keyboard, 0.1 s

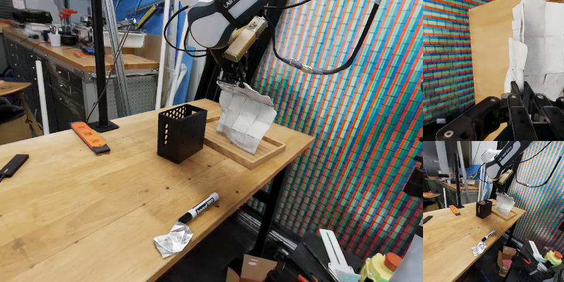R 120 167 788, 54 74 39, -51 66 -55, 9. Camera 379, 5 44 90, 99 -12 0

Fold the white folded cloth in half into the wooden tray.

> d7 f11 w7 j1 x9
